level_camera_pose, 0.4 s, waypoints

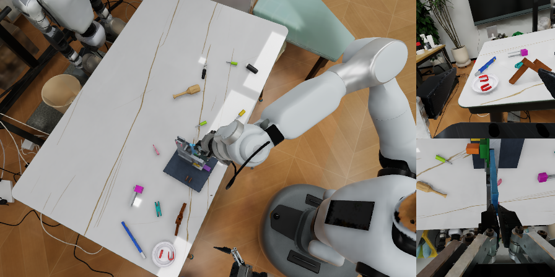R -40 821 243, -43 86 25, -50 0 -87, 8. L 2 962 -120, -94 3 33, 33 24 91, 102. Camera 1100, 0 95 31, 100 0 0
R490705311457586525450500413008 L501740220406503533533524591102

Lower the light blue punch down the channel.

R491707310457586525450500413000
